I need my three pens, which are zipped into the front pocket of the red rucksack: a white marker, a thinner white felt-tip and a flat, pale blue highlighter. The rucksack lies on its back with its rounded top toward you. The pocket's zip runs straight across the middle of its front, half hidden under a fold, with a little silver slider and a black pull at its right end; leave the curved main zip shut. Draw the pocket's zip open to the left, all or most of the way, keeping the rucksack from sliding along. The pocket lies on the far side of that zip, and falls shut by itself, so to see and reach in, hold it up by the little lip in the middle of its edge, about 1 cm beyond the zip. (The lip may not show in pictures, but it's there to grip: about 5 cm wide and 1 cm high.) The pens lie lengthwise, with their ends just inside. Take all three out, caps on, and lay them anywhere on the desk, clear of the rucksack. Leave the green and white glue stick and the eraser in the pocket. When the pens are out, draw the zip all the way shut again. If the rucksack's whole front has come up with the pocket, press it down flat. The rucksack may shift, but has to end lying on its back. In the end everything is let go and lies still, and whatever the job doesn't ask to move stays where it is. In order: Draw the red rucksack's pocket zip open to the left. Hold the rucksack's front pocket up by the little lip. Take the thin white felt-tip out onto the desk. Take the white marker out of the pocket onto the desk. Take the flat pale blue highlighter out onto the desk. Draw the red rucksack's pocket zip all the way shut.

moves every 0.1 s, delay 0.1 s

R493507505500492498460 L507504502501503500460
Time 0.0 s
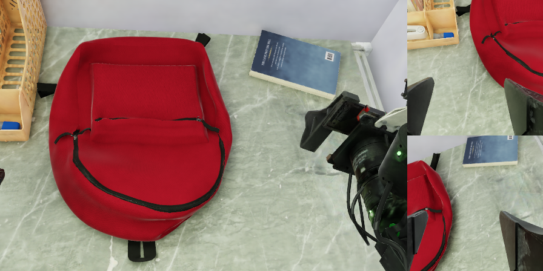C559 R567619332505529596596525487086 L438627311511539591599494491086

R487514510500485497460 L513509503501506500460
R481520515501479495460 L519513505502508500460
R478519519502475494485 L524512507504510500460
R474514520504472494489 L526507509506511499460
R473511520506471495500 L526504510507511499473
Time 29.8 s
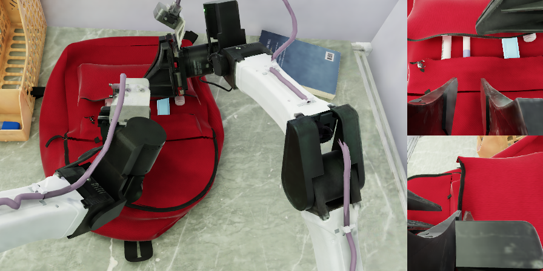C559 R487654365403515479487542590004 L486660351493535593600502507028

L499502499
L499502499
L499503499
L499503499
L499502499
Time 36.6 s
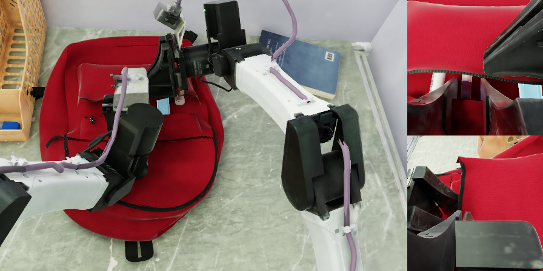C559 R487654365403514479486541590004 L484670367486529595599501514028

L500498499
L500498500
hold
L500498500
hold
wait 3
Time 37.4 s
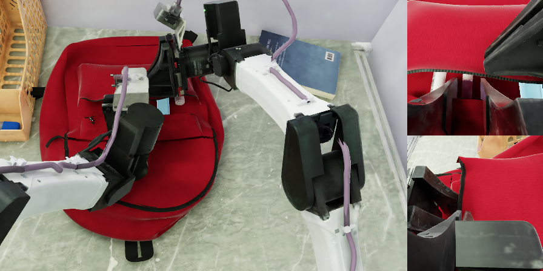C559 R487654365403514479486541590004 L484670366486530594599501514028

L501498500
hold
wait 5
L500500500500500500479
L500500500500500500479
L500500500500500500486
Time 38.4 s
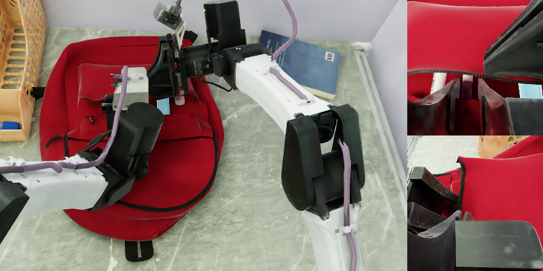C559 R487654365403514479486541590004 L484670366486530594599501514012

hold
hold
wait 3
L501496495
L501491490498500499490
L501488486
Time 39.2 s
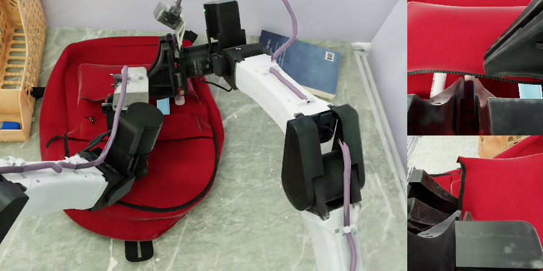C559 R487654365403514479486541590004 L484669366486530595599501514012

L500488482496500500490
L502490474492500500490
L502488468488499499490
L502485464485499498490
L501484463484498498490
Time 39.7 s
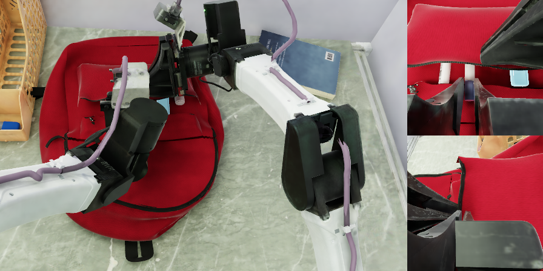C559 R487654365403514479486541590004 L485661358488537592599501513012

L502484461484498499490
L503484459485498499490
L503484455486498499490
L502484453487498499490
L500491465490498500490
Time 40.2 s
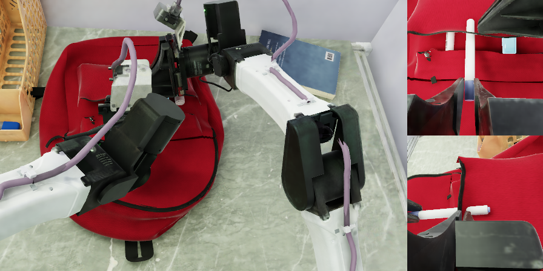C559 R487654365403514479486541590004 L488652344489551585599500513012

L499490465491498500490
L498489464490498500490
L491485464493500500490
L482481466495503501490
L467485476499507501490
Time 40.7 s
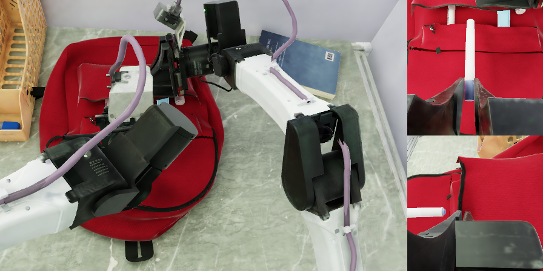C559 R487654365403514479486541590004 L488642333492556582599497511012

L456495484502510503490
L460507491502511505490
L463510499503515505490
L469510502505520503490
L476513502504519503490
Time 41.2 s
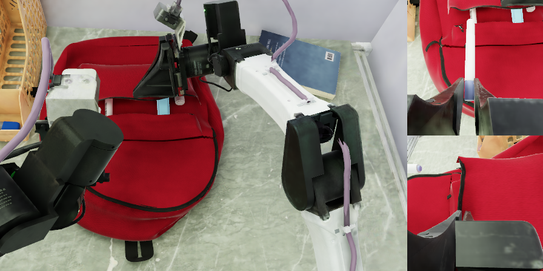C559 R487654365403514479486541590004 L472638327500553585600496502012

L476510502505521502490
L479508503506524501490
L482512502504522501490
L478516500504521501490
L481516500504522501490
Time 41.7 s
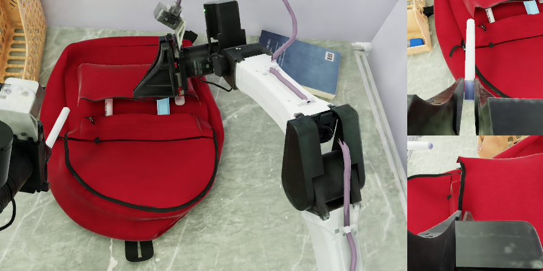C559 R487654365403514479486541590004 L455639326516547587599497484012

L483520499503521501490
L479524499503518501490
L481525499503517499490
L478529498503515499490
L487522499503513499490
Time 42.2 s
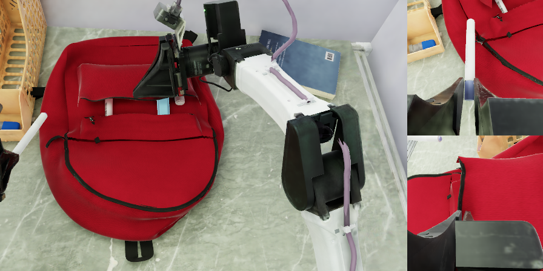C559 R487654365403514479486541590004 L441647325526544586596498473012

L489520499504513499490
L487520500505514498490
L476526499504512498490
L483522499503511498490
L487523498503513498490
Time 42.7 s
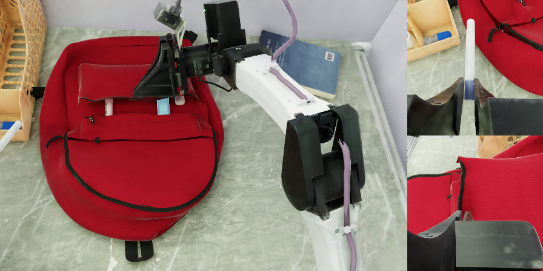C559 R487654365403514479486541590004 L428653324529541587595498469012

L486523498504514498490
L476529497504513497490
L485525497502511498490
L488524496503513498490
L487522496505514498490
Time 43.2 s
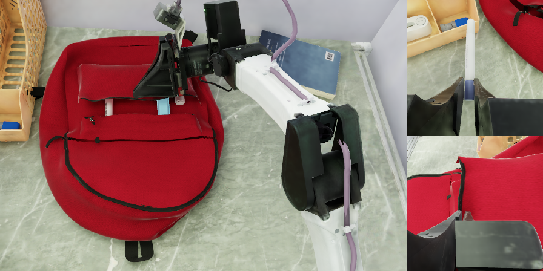C559 R487654365403514479486541590004 L419660324535538586593498463012

L476527495505513497490
L484523496503511497490
L486517497506513497490
L484511501508513498490
L477514500508512497490
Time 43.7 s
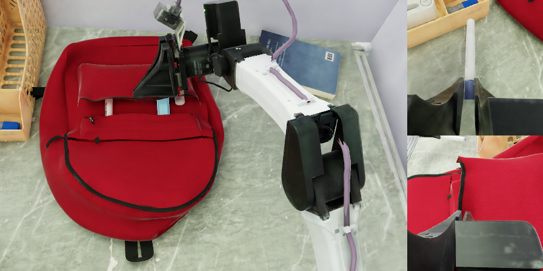C559 R487654365403514479486541590004 L407668322540535585591499458012

L483517498505510496490
L496518495504510495490
L503517495503510494490
L505517495502508493490
L505515496501507492490
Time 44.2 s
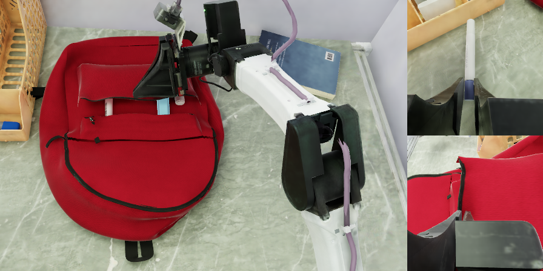C559 R487654365403514479486541590004 L399674322544533584588503453012

L508513496501505492490
L510512496501505492490
L511512496501504492490
L510512496501504493490
L510513496501503493490
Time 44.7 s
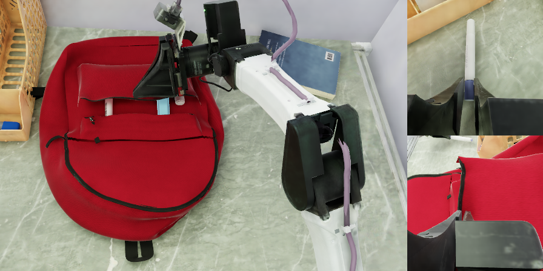C559 R487654365403514479486541590004 L398678322545533583587503451012

L511513495501503492490
L511511495501503492490
L513509494500503491490
L514508493500503491490
L515507492500503491490
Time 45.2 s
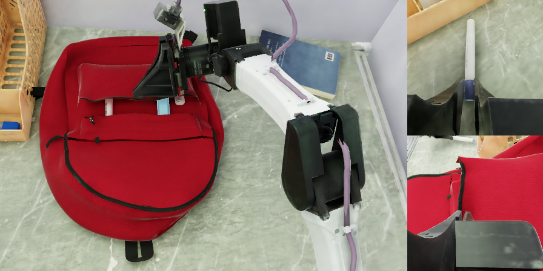C559 R487654365403514479486541590004 L397679323544532584587505452012

L515508492499504490490
L514507492499503491490
L510503495499502494490
L506500497500501496490
L504499498
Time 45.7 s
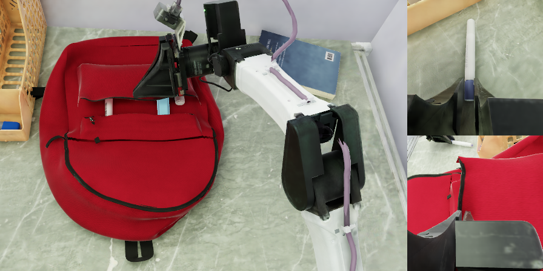C559 R487654365403514479486541590004 L401681321549529582586499449012

hold
hold
hold
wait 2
L499500500499500500519
L499500500499500500519
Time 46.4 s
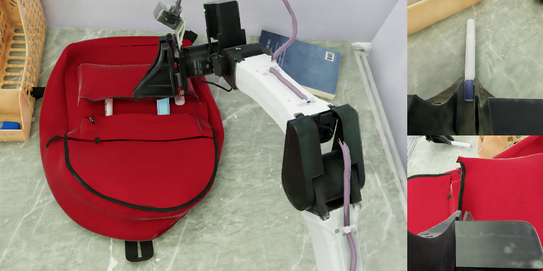C559 R487654365403514479486541590004 L401681321550528582586498449013

L499500500499500500518
L498499501
L497499502
L497499502
L496498503
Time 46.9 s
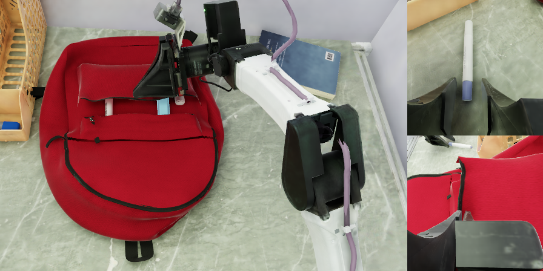C559 R487654365403514479486541590004 L402681321550528582586495449030

L496480503
L496461503
L498446502
L501440501
L515449500497498499500
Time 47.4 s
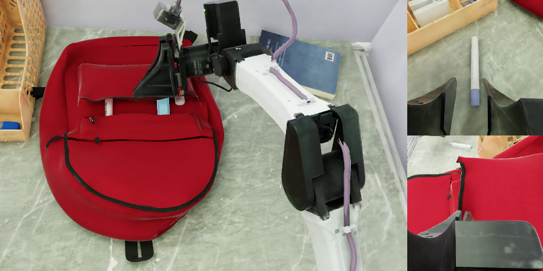C559 R487654365403514479486541590004 L399666323549527583586504449030

L528459501493495496500
L539472504491493496500
L542482507490491497500
L538491509490488497500
L533494512490485498500
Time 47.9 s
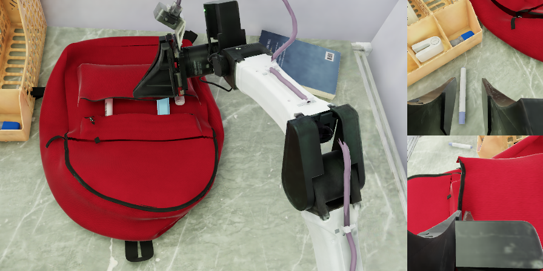C559 R487654365403514479486541590004 L414651325549530582586501449030

L530491515492483499500
L529489516493483501500
L528491517494481501500
L526492519495480502500
L524489521497479502500
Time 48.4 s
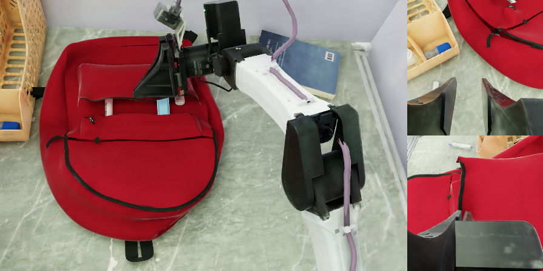C559 R487654365403514479486541590004 L431648327543539581589497454030

L523486524500476502500
L523485526503473502500
L522487526504471501500
L521490528505469501500
L521489530507468500500
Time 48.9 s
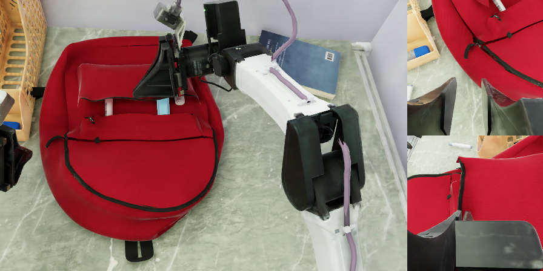C559 R487654365403514479486541590004 L448650331528548583595498469030

L520486531509469499500
L522487531511470498500
L524487530513471497500
L527488529514473497500
L529492527516475496500
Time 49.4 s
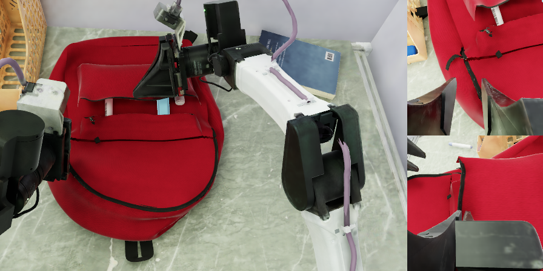C559 R487654365403514479486541590004 L462654337507549587599504490030

L529494527517476496500
L530496526518478495500
L525497528517481495500
L518496530517483494500
L508490526515486493500
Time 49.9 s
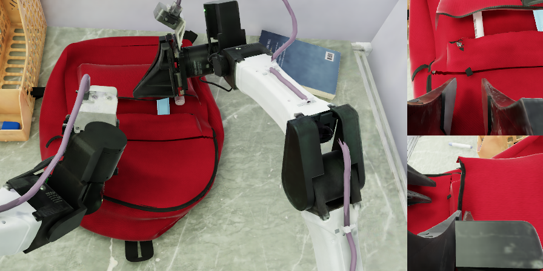C559 R487654365403514479486541590004 L474662345492542590600508505030

L504490525513489493500
L502490523511491494500
L502492524510492494500
L500493519509493496500
L497493517508493496500
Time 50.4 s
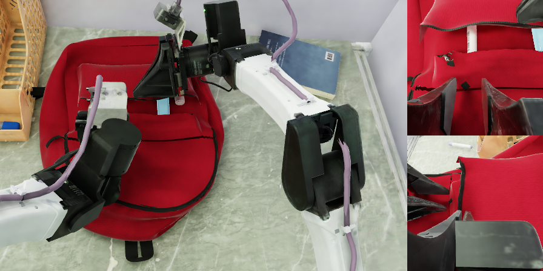C559 R487654365403514479486541590004 L476664350489538592599505510030

L498492516508494496500
L499493517508494496500
L499494517507495497500
L499495516507495497500
L500494516507496497500
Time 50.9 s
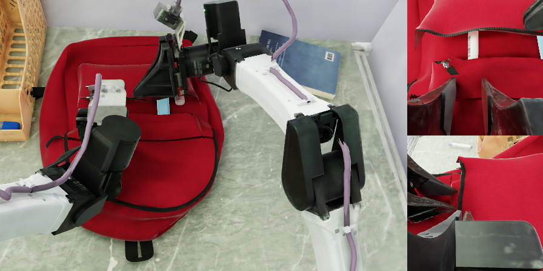C559 R487654365403514479486541590004 L475666353488537592599504512030

L501493514507496497500
L501491512507497497500
L500490510507497498500
L500489509507496498500
L499489509506496498500
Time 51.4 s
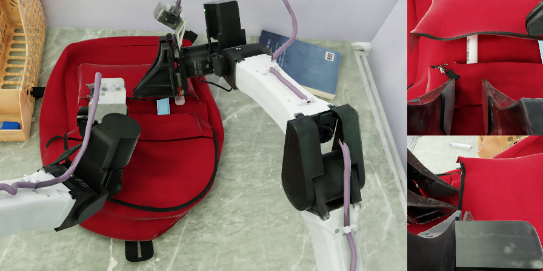C559 R487654365403514479486541590004 L475667355488537592599503512030

L499490508506496498500
L498490507506496499500
L498491505505497499500
L498494503503497500500
L498497502
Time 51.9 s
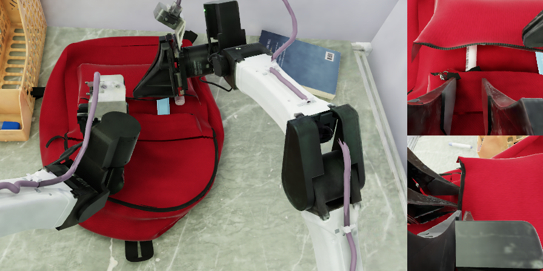C559 R487654365403514479486541590004 L475665357486532594599501514030

hold
L500502499
L500503498
L500503499
L500503499
L500503499
L501502499
L501502499
L500502499
L500502499
L500502499
L500502499
L501501499
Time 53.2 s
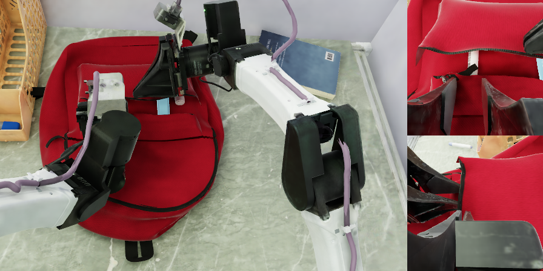C559 R487654365403514479486541590004 L475664357485531594599501516030

hold
hold
hold
hold
hold
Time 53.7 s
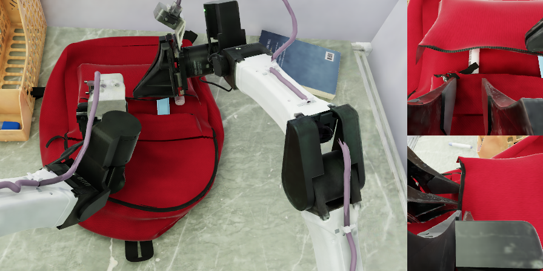C559 R487654365403514479486541590004 L475665357485532593599502516030

L501498504
L502496509499501499500
L502495513
L500496515497501500500
L498501514
L498505512497500501500
L498508510
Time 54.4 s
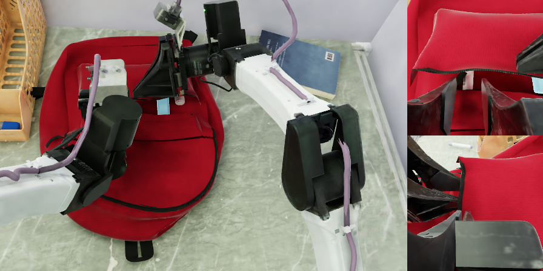C559 R487654365403514479486541590004 L476662363486533593599500515030

L498509509
L498507507
L497506506
L498505505
L498505505
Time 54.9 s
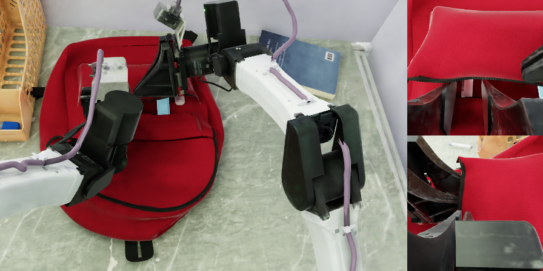C559 R487654365403514479486541590004 L475665364486535592599501515030

L499505505
L499504505
L499503506
L499502506503500499500
L500501503503500499500
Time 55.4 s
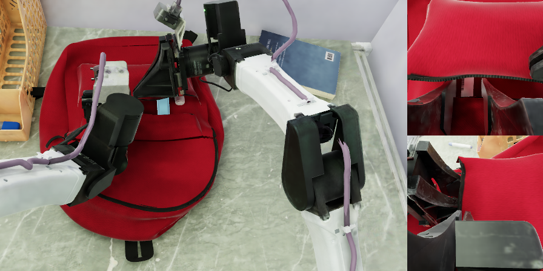C559 R487654365403514479486541590004 L475669365486537592599503515030

L500500500503500499500
L500499495503500499500
L499500491
L498502487
L498501483
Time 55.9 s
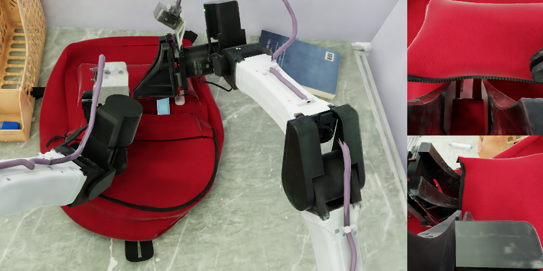C559 R487654365403514479486541590004 L475670364486536592599502515030

L500498480
L500498476
L499497474
L498497475
L496497480
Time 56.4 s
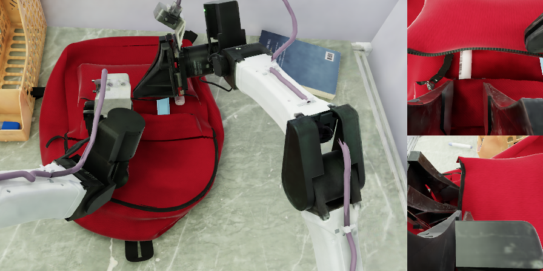C559 R487654365403514479486541590004 L477670360487535593599502513030

L495498482
L493498483
L493499482
L493499481
L493500481
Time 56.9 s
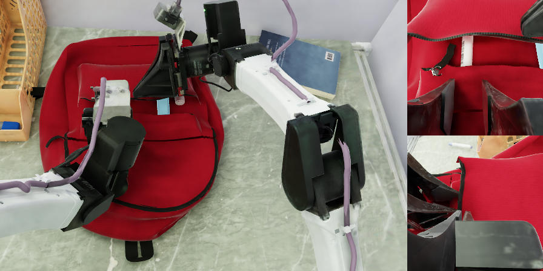C559 R487654365403514479486541590004 L477668356487534593599502513030

L492500481
L492501483
L493502486
L494503489
L494503490
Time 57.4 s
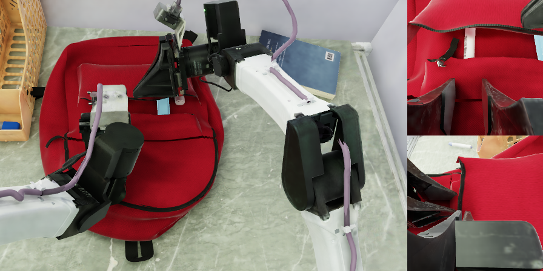C559 R487654365403514479486541590004 L477668353487533593599501513030

L494503490
L494503490
L494503491
L495504494
L497505496
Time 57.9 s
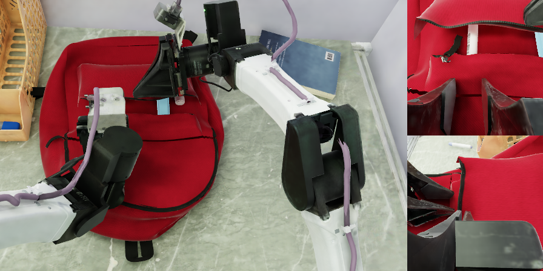C559 R487654365403514479486541590004 L476667351486533593599501515030

L498505498
L498504499
L498504500
L498504499
L498504500
L499504500
L499504500
L499503499
L499503499
L500503499
L500503499
L500503499
L500503499
L500503499
L500503499
L500502500
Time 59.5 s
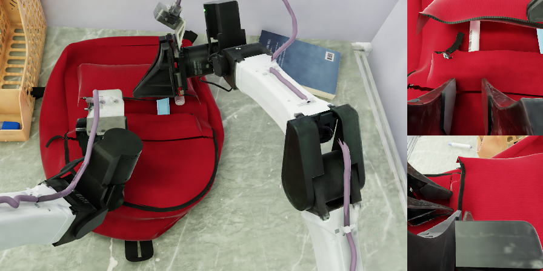C559 R487654365403514479487541590004 L475668351486534593599501515030

L500502500
L501496500
L501490500
L502485500
L502479501
L504471504
L505466506503499497500
L506465509505499496500
